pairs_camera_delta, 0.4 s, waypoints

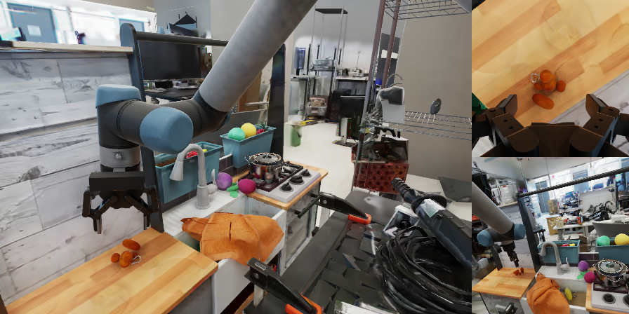R -248 155 582, -11 94 32, -94 1 -33, 85. Camera 550, 0 -94 -34

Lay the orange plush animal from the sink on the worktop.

done
